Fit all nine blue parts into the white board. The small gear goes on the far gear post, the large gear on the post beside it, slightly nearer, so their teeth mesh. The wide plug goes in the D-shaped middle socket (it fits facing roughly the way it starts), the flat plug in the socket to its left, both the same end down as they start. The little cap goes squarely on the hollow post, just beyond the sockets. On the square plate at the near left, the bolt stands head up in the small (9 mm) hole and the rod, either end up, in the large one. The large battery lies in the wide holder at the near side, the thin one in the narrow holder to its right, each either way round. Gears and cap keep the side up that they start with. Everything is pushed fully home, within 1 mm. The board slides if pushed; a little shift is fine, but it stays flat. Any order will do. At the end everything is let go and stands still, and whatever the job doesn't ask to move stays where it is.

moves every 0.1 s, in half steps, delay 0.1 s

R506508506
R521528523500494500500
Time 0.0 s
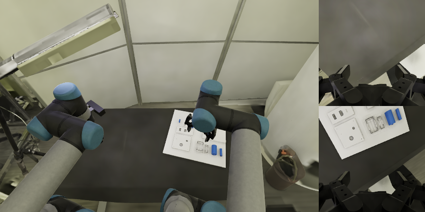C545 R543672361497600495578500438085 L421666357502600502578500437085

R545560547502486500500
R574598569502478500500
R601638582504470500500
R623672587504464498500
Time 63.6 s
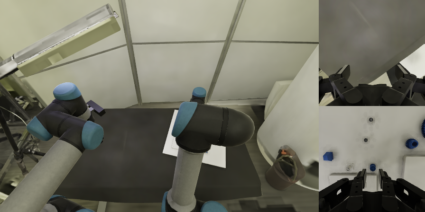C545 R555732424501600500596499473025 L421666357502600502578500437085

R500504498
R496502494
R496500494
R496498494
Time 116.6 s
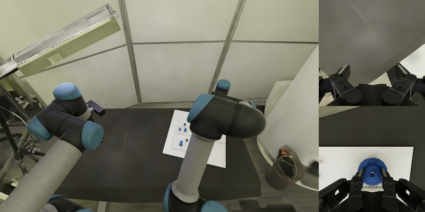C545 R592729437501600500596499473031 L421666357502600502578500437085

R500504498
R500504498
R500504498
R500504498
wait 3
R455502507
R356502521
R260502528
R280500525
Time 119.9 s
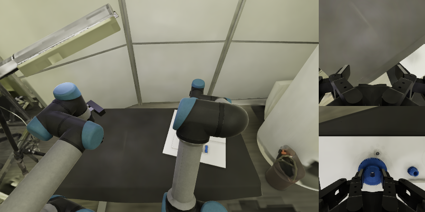C545 R556730441501600500596499473031 L421666357502600502578500437085

R500514496
R500512496
R500510498
R500508498
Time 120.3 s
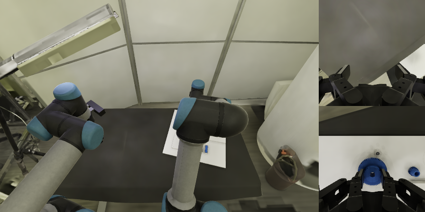C545 R556731440501600500596499473031 L421666357502600502578500437085

R500504500
R500502500
R500502500
hold
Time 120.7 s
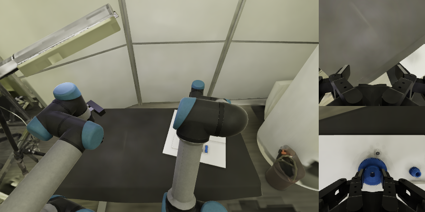C545 R556732440500600499596499473031 L421666357502600502578500437085

R500502502
R500502502
R500504502
hold
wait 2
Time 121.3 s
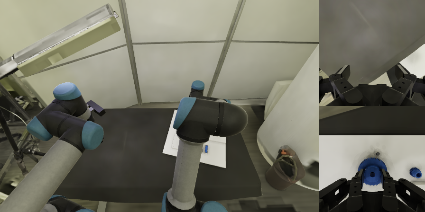C545 R556733440500600499596499473031 L421666357502600502578500437085

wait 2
R500500500
R500502500
R500506500
R500510500
R500512500
R500514500
R500514500
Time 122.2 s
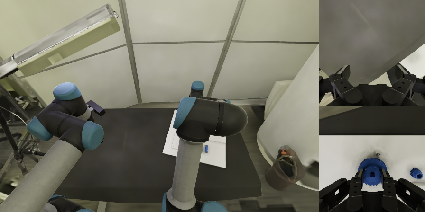C545 R556734441501600500596499473031 L421666357502600502578500437085

R500514500
R500514500
R500512500
R500510500
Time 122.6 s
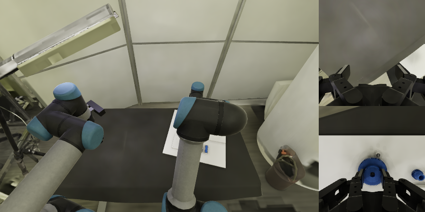C545 R556735441501600500596499473031 L421666357502600502578500437085

R500508500
R500506500
R500506500
R500504500500500500514
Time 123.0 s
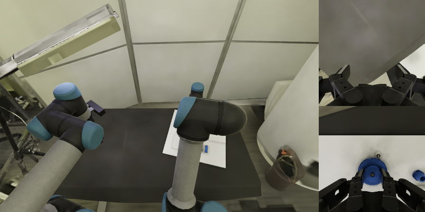C545 R556736441501600500596499473031 L421666357502600502578500437085

R500502500500500500509
R500502500500500500509
R500502500500500500509
R500502500500500500509
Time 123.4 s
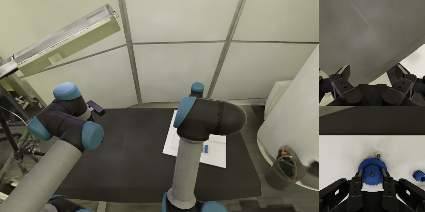C545 R556737441501600500596499473036 L421666357502600502578500437085

hold
R500496498
R500494498
R500484498
R500474500
R504468498500500500487
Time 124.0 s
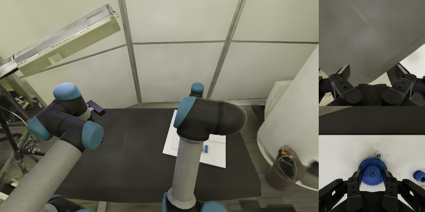C545 R556737440500600499596499473040 L421666357502600502578500437085

R508462498500500500487
R508466500502500500487
R506472502
R504478502
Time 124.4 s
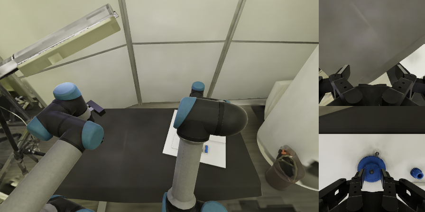C545 R556735440500600499596499473029 L421666357502600502578500437085

R502482504
R502486502
R502488502
R500490502
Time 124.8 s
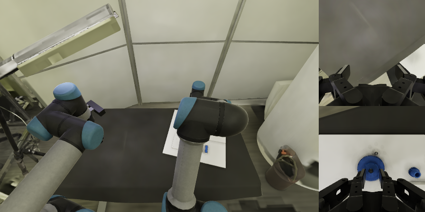C545 R556733440500600499596500473027 L421666357502600502578500437085

R500494502
hold
hold
hold
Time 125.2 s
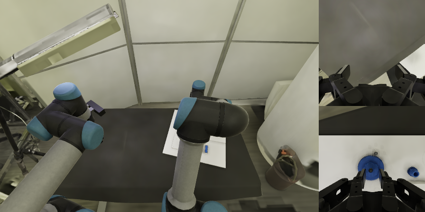C545 R557732440500600500596500473027 L421666357502600502578500437085

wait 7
R549504485
R635508452
R678510432
R656506437
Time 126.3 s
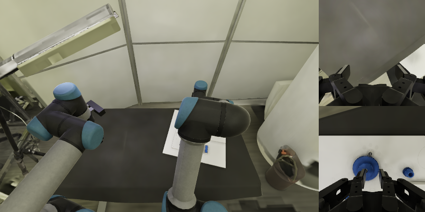C545 R562732439500600500596500473027 L421666357502600502578500437085

R611502453
R564500470
R531498484
R515496491
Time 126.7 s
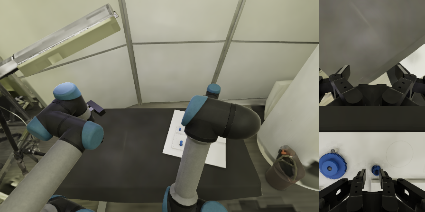C545 R578733432500600500596500473027 L421666357502600502578500437085

R506496496
hold
R498498502
R496498502
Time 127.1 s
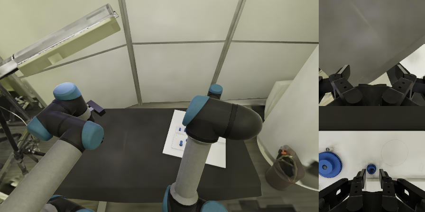C545 R580733431500600500596500473027 L421666357502600502578500437085

R496500502
R496500502
R496500502
R496500502
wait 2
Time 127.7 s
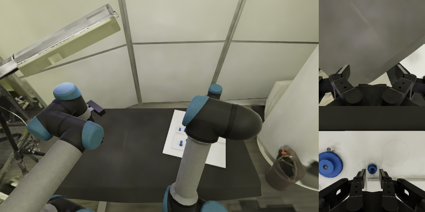C545 R579733431500600500596500473027 L421666357502600502578500437085

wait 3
R502506500
R502512500
R502514500
R502518500
R500520500
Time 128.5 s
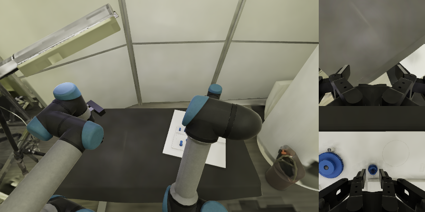C545 R579733432500600500596500473027 L421666357502600502578500437085

R500518498
R500518498
R500516498
R500516496
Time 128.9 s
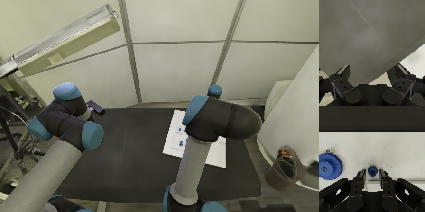C545 R579734432501600500596500473027 L421666357502600502578500437085

R500516496
R500514496
R500512496
R498512496
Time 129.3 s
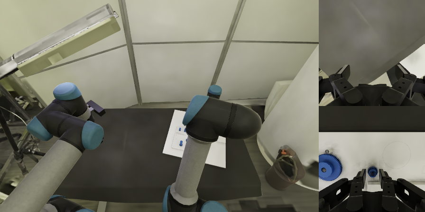C545 R579735432501600500596500473027 L421666357502600502578500437085

R498510496
R500510496498500500473
R500508498498500500473
R500504498498500500473
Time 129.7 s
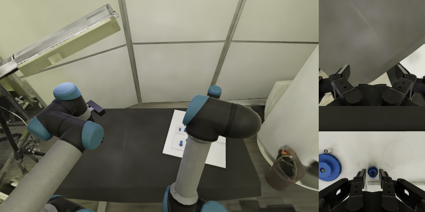C545 R579736432500600500596500473027 L421666357502600502578500437085

hold
R500498500500500500484
R500498500500500500486
R500498500500500500486
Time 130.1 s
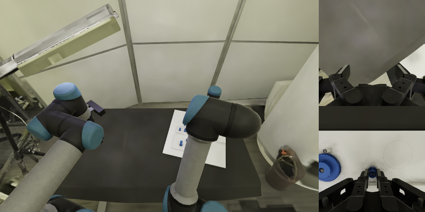C545 R579737432500600500596500473014 L421666357502600502578500437085

R500498500500500500486
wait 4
R500496500
R500492500
R498484502
R496478504
R496478506
R498480506
R500482506
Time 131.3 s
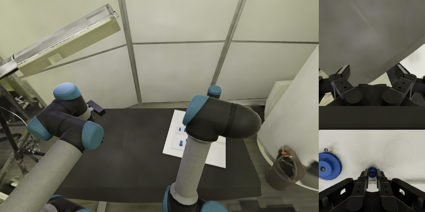C545 R579736432500600499596500473014 L421666357502600502578500437085

R500486506
R500486506
R500488506
R502488506
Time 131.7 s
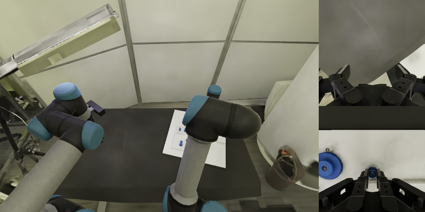C545 R578735432500600499596500473014 L421666357502600502578500437085

R502492504
R502494502
hold
hold
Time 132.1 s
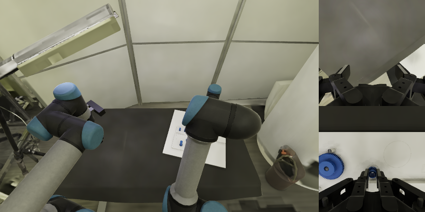C545 R579734432500600500596500473014 L421666357502600502578500437085

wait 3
R481496521
R434484570500504500490
R383470613500506500490
R366470622500506500490
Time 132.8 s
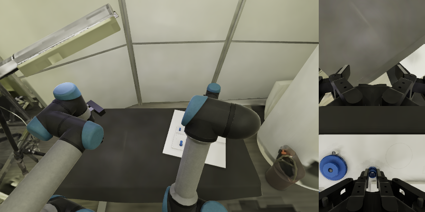C545 R576732435501600500596500473014 L421666357502600502578500437085

R390478596
R424488562
R456498531
R477504515
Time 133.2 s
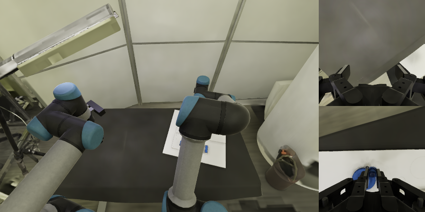C545 R564728447501600501596500471014 L421666357502600502578500437085

R490506505
R496508502
R500506498
R502504498
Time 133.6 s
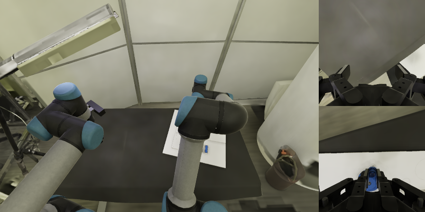C545 R561728449501600500595500470014 L421666357502600502578500437085

R504502496
R504500498
R504500498
hold
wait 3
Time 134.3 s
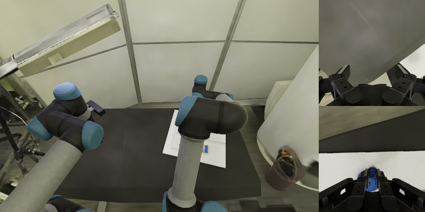C545 R561729449500600500596500470014 L421666357502600502578500437085

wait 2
R498500500
hold
R498504500
R498508498
R498510498
R498512500
R498512500
R500512500
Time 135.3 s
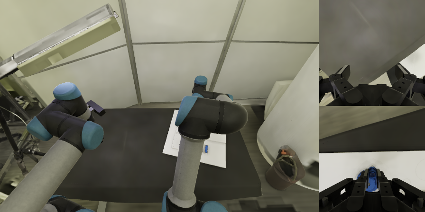C545 R561730449501600500596500470014 L421666357502600502578500437085

R498510500
R498510498
R498510498
R498510498
R498510500
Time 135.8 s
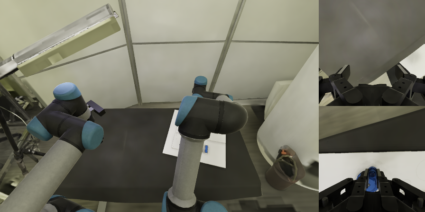C545 R561731449501600501596500470014 L421666357502600502578500437085

R500508500
R500506500
hold
hold
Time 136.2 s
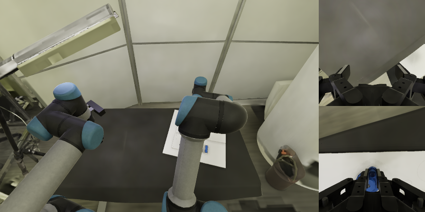C545 R561732449501600500596500470014 L421666357502600502578500437085

R500502500
R500504500
R500504500
R500506500
R500506502
R500506502
R500506500
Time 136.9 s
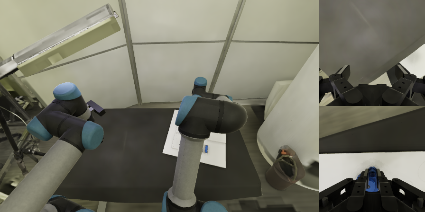C545 R561733449501600500596500470014 L421666357502600502578500437085

R500506500
hold
R500504500
R500506500
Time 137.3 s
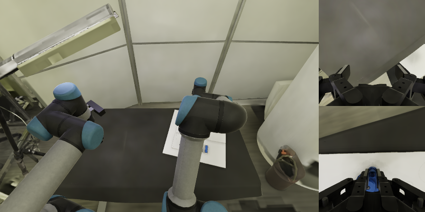C545 R561733449501600500596500470014 L421666357502600502578500437085

R500504500
R500506500
R500506500
R500504500
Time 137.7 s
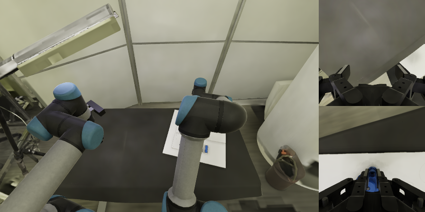C545 R561734449501600500596500470014 L421666357502600502578500437085

R500506500
R500506500
R500504500
hold
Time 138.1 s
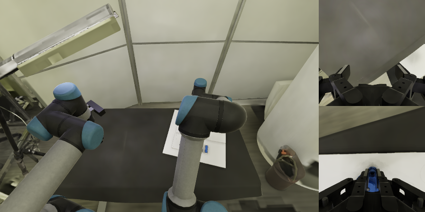C545 R561735449501600500596500470014 L421666357502600502578500437085

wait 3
R500502500
R500504500
R500504500
R500504500
R500506500
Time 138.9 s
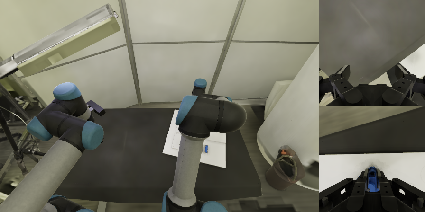C545 R561735449501600500596500470014 L421666357502600502578500437085

R500506500
R500506500
R500506500
R500506500
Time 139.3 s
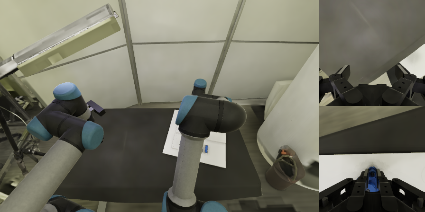C545 R561736449501600500596500470014 L421666357502600502578500437085

R500504500
R500502500500500500514
R500500500500500500509
R500500500500500500509
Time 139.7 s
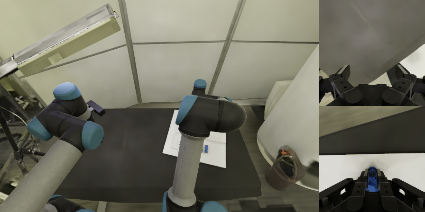C545 R561737449501600500596500470014 L421666357502600502578500437085

R500500500498500500509
R500500500498500500508
hold
hold
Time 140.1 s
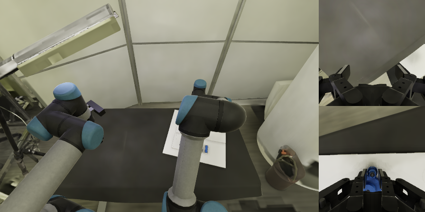C545 R561737449500600500596499470023 L421666357502600502578500437085

hold
hold
hold
hold
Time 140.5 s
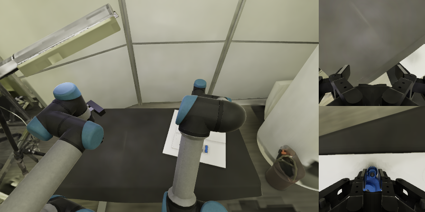C545 R561737449501600499596499470023 L421666357502600502578500437085

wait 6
R500496500
R500494500
R500486500
R500476500
R500464500
R500454500
R500448500
R500444502502500500540
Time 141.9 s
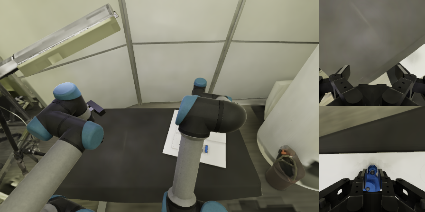C545 R561734449500600499596499470023 L421666357502600502578500437085

R500442502502500500540
R500442502502500500540
R500442502502500500540
R500440502502500500540
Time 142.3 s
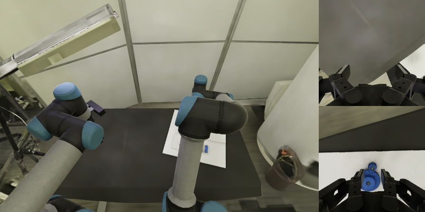C545 R561728449501600499596499470041 L421666357502600502578500437085

R500440502502500500536
R500440500502500500522
R500440500502500500522
R500440500502500500515
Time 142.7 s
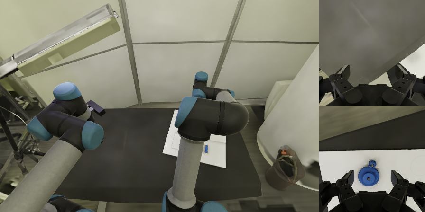C545 R561722449501600499596499470075 L421666357502600502578500437085

R500440500
R500442502
R500450502
R500450502
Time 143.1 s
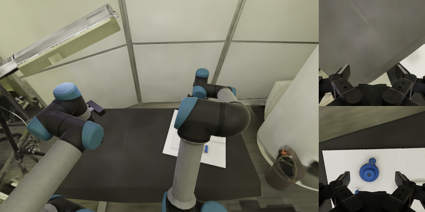C545 R561716449501600499596499470085 L421666357502600502578500437085

R500450500
R498446500
R498444500
R498442500
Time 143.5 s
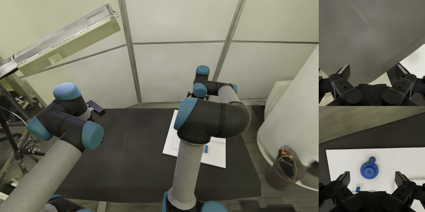C545 R561711449501600500596499470085 L421666357502600502578500437085

R498442500
R500450500
R500462500
R500472502
